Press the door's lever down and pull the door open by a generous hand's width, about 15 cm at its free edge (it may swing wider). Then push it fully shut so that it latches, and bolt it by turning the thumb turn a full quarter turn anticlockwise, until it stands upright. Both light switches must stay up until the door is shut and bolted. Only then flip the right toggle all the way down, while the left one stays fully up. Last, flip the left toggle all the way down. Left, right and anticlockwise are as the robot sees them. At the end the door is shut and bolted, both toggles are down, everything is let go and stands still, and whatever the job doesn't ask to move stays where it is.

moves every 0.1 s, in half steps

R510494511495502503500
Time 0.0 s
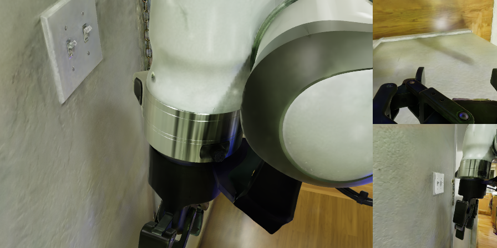C538 R497609318489599492461488409087e621516306

R519490521490506508500
R539484558475514518500
R557478591461520529500
R556490620455526538494
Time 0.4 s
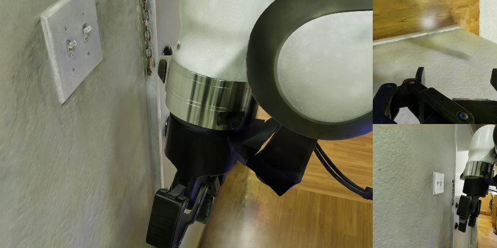C538 R500608325481596480456473414087e624515307

R549506630452530541494
R531526626454534542493
R515540618455536540500
R505554615458538537495
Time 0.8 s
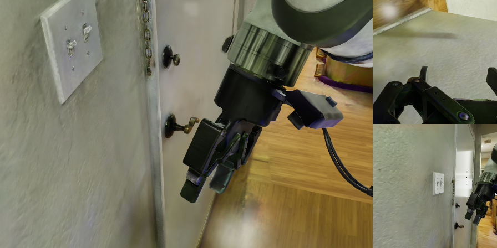C538 R505611345457582462451443434079e628516311

R500564620460538535500
R492580628462542536500
R486594635464542536500
R481610638466544535495
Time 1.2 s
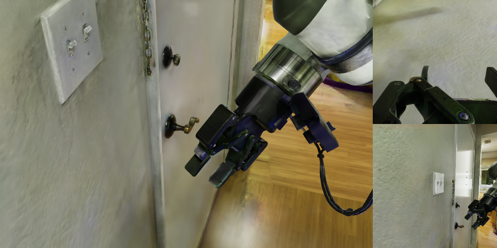C538 R505620361436565458451424457076e621516318

R477618639467542533495
R471622643471542532494
R468624649475540533500
R469628651479540532500
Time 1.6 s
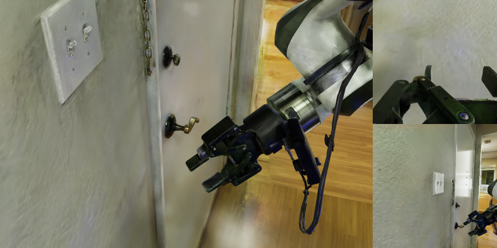C538 R504638381416543468460410485069e599523331

R471630654481540532500
R476630657486540531495
R480626658488540532495
R484622659491538535493
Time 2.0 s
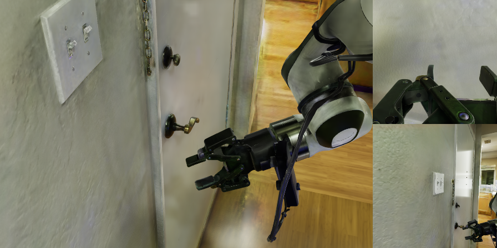C538 R503656403405527486473404501064e582539347

R488616660493538535500
R499608665497536536495
R506600669501536537500
R518584676504534540500
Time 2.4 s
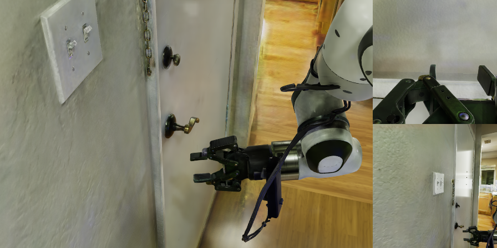C538 R504672425401511505490401507059e576560363

R526574678508534541500
R540556682512532542500
R550542682516530543500
R553522669519524540494
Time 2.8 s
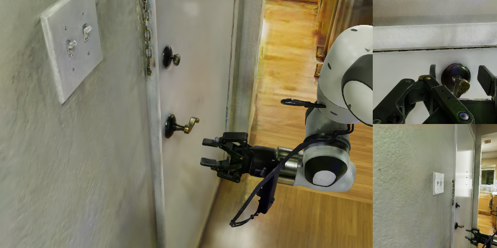C538 R512680450403492522509400503058e581580376

R555508657520520536494
R547500615517514529495
R539494580512510524500
R521496545508504517500
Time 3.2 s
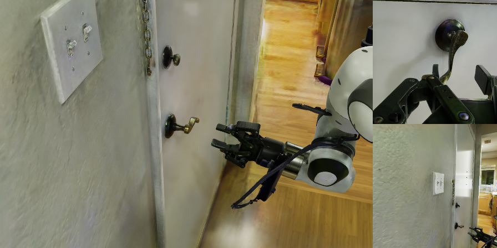C538 R520681466406479528520402494052e588594382

R506496524505502512500
R498494516502502509500
R495494511502502507500
R497494510500502506500
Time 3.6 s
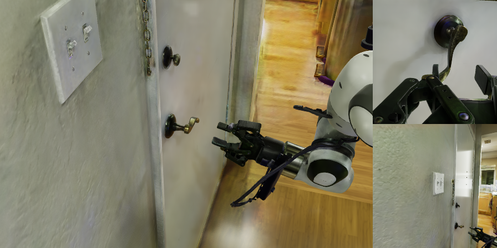C538 R520680467407477528522403493052e590596383

R501494511500502506500
R504496509
R504498507
R505500503
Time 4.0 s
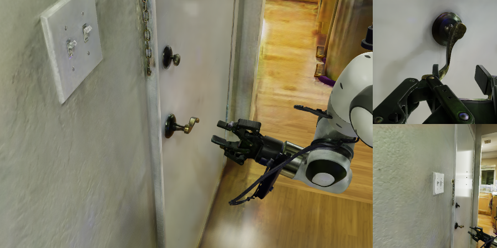C538 R520680468408475529524403493052e590597383

hold
hold
hold
R496498499
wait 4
R479494511499500498495
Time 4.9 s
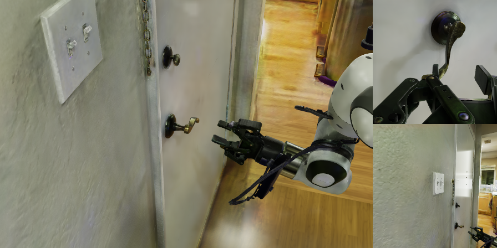C538 R520680469408474529525404492052e591598383

R457486522499500498495
R430480530499500498492
R409476534
R408480530499500498494
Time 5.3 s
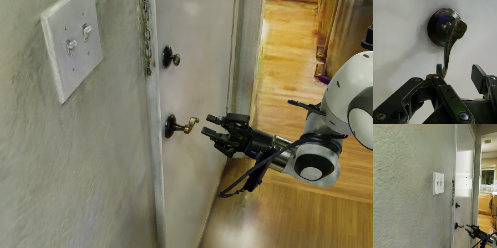C538 R514677472408473529526404492043e590598383

R414486527
R441496522
R463504517
R482510512499500498460
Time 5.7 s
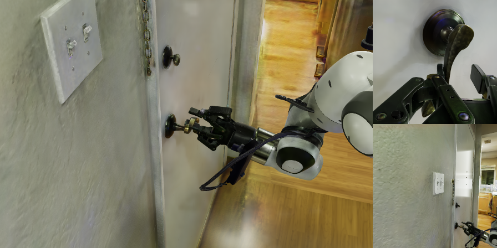C538 R502673474408473528526404492040e587599381

R494514509499502498460
R496514507499502498461
R496512507499502498470
R497508505499500498479
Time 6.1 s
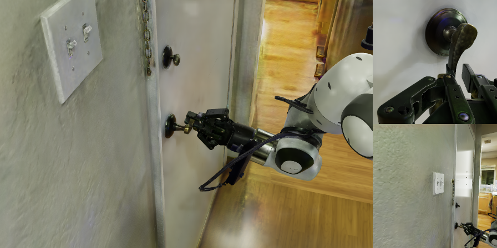C538 R502674475408473528525404492019e587600381

R497508505499500498481
R497508505499500498481
R497508505501500498481
R497506505
R497506505
R497506505
R497506505
R497512505487502501490
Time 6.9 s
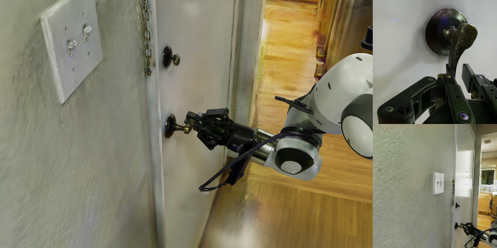C538 R502674475408473528526404493019e587600381

R497518505474500506490
R495530503447502513490
R494538500427502520490
R493542494409504524490
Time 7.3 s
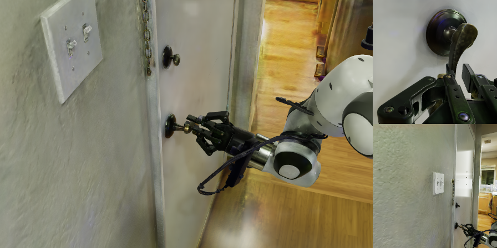C538 R502677475410473533534407517019e588601382

R490546489398504525490
R489542485399504523490
R490538483404504519490
R489532485423504511490
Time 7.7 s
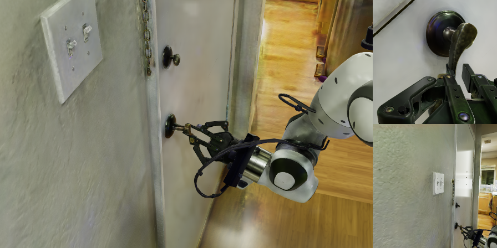C538 R502681473413477544546430554019e589598382

R491526487438502507490
R499520487456502501490
R507516489470500496490
R528514487479498494490
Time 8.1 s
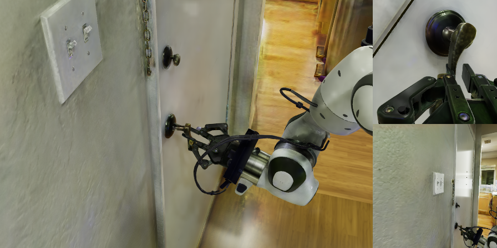C538 R501683472414481547548441565019e590595383

R548512483485494494490
R583512476487490495490
R613512471487486495490
R639512466487484495490
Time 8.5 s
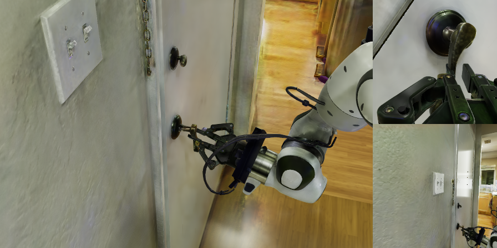C538 R507683470412482543545442568019e593593384

R656512466486486492490
R655512468484488490490
R648512472483492487490
R628512477483496485490
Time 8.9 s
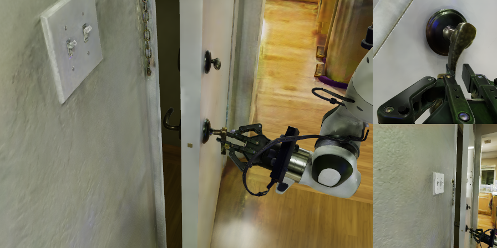C538 R525683467408485537538441571019e600588386

R610512481483498485490
R586510485483500487490
R568510486485500488490
R547508487486500490490
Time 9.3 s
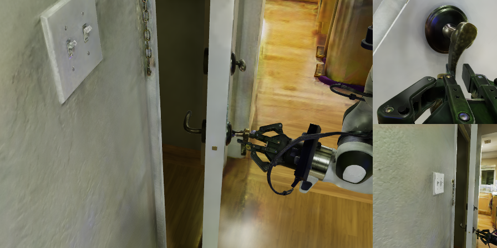C538 R537683466407489536535442573019e604584387

R534508488486500492490
R521508489487500493490
R517508490487500495490
R515508489489500495490
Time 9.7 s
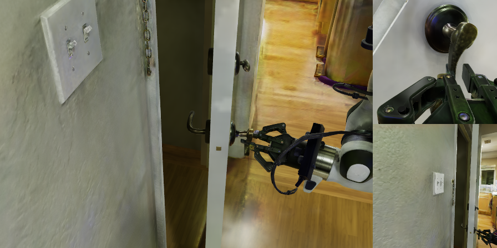C538 R539683466407490536535442573019e605583387

R515508489489500495490
R515508489489500495490
R515508489489500495490
R515508489489500493490
R515506489491500494490
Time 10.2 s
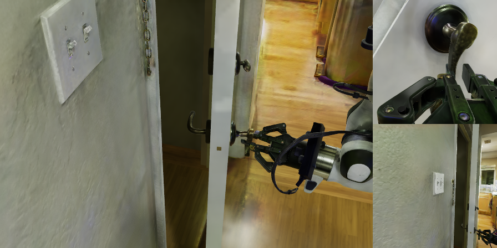C538 R539684466407491537535443575019e605583387

R515506491493500494490
R504506491495500497490
R492506492
R462504494499502504490
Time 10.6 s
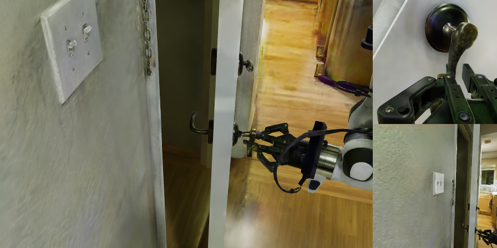C538 R540684466407494537534444576019e605581386

R435504498502502507490
R398504503504504509490
R368502507507506512490
R346502512509508513490
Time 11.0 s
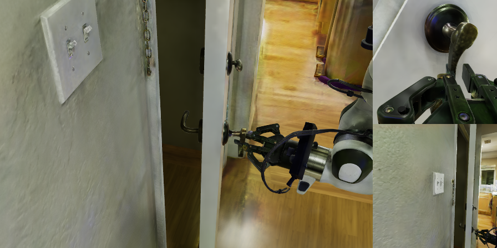C538 R534684466408493540537445575019e603581386

R337502516509510513490
R347504518510510511490
R363504518508510508490
R390504517509508506490
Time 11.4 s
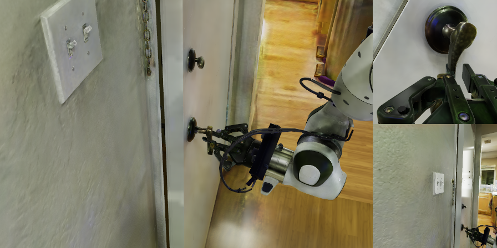C538 R512684469412490546543446572019e595586384

R416504513509508506490
R437504511509506506490
R450506508509506506490
R459506506509504506490
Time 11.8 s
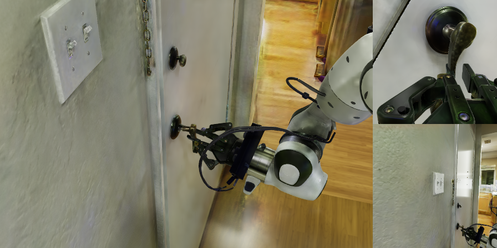C538 R504684471413489548545446571019e592589383

R464506505507504506490
R466506506507504506490
R466506506507502504490
R466502510520502501490
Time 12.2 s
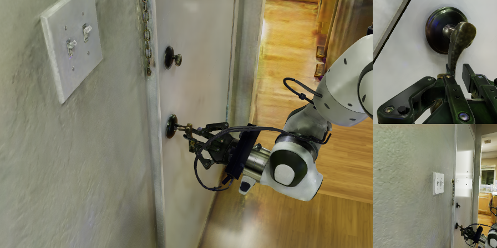C538 R502684471413489548546446570019e591590383

R469498515534502496490
R474490520559502488490
R479482524579500481490
R481474524599498476490
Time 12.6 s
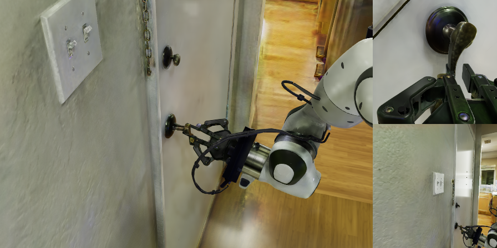C538 R502682473413485547542430557019e590592383

R483468525610496473490
R487468517605496476490
R491470510597496478490
R490480508568498486490
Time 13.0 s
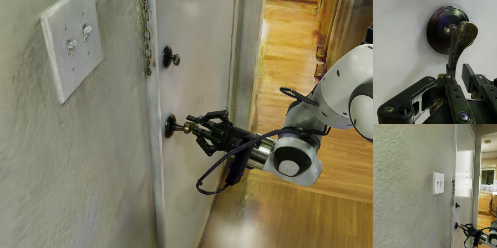C538 R502676475409478535529405516018e589596382

R490490506545498493490
R489496503527498499490
R489498503520500501490
R489500503518500503490
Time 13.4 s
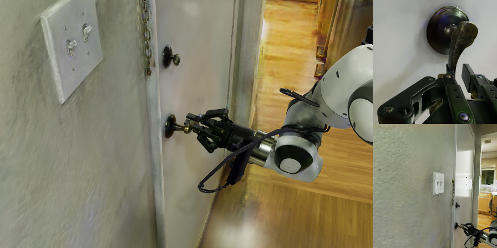C538 R502675475408478533526404508018e589597382

R489500503518500503490
R489500503518500503490
R489500503516500502490
R493498502520500501540
R500498500525500500540
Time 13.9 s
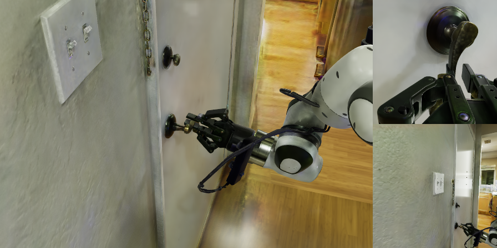C538 R502675476408478533526404507022e589597382

R509498496523500500540
R515496489520498501540
R522488473518498503539
R530480456517496505530
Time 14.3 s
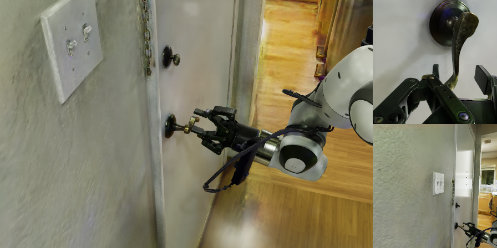C538 R506677476408478533524403504056e590597383

R511482433515496500522
R491480415512496493513
R476472386509496482505
R468462361507496473500
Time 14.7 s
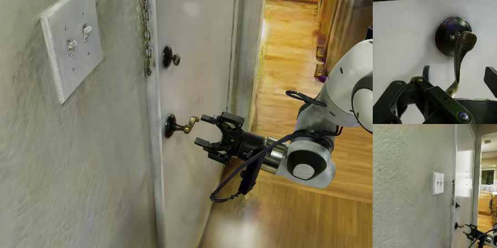C538 R508679468407483532519402504074e589590382

R464444352506498462500
R464428350503500455500
R466394367504502452500
R468366384504504453500
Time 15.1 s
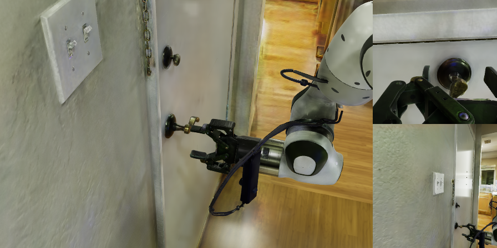C538 R502674451405505532498400508074e585567373

R475342421507506458500
R479330453509506465500
R484334490509506473500
R485344517509504482500
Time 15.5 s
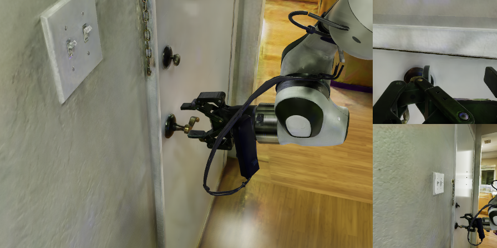C538 R499652447410523537478403508074e587544358

R484360539509502490500
R480376553508500494500
R475400564510498503500
R465416570510496509500
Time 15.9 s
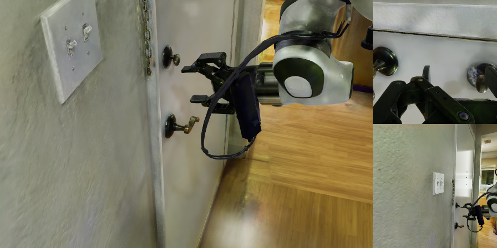C538 R501635454412526540475404509074e591537352

R461436562511494513489
R459452555510492517489
R459470545511492515473
R464484536511490515482
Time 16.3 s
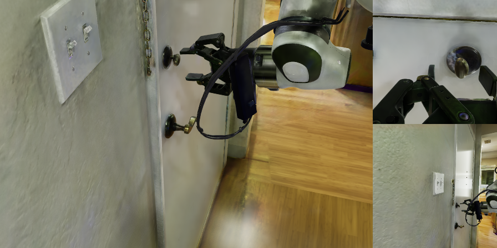C538 R500627462412521542481402508062e591537353

R465492524512490511460
R467492516510490509460
R466490510510490509460
R466486506511492507465
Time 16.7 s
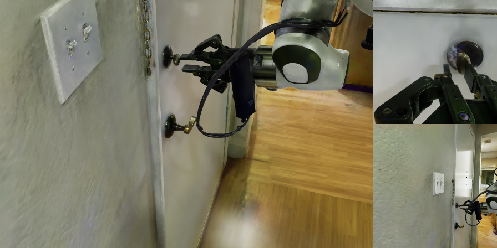C538 R500627465411518542483402507026e591539355

R466488504509492506474
R465492501509492504483
R465494499507492504492
R466500497508492502500
